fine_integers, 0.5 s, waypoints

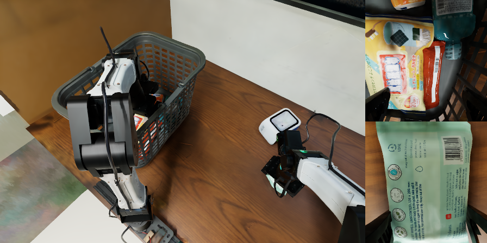R 389 -18 14, 30 -5 -95, -15 -99 0, 74. L 235 452 140, 15 0 -99, 33 -94 5, 82. Camera -38 61 727, 46 37 -80, 63 -78 0
38863,-1817,1448,30739,-2322,4711,7418,23487,45192,14043,30618,5191,2283,8241

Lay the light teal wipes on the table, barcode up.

38833,-1916,1152,30670,-2328,4472,6300,22504,44640,12842,30330,5375,1602,8218
